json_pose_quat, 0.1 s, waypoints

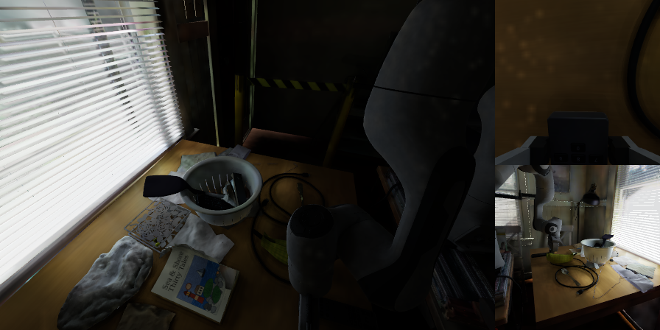R 374 287 49, -19 9 -98, -2 -100 -8, 44. Camera 484 485 607, 19 -75 -63, -97 -26 1
{"arm": {"position": [0.374, 0.287, 0.049], "rotation": [0.042, -0.994, 0.004, 0.096], "gripper": 0.044}}

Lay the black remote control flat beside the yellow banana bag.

{"arm": {"position": [0.376, 0.287, 0.032], "rotation": [0.041, -0.995, 0.003, 0.087], "gripper": 0.033}}
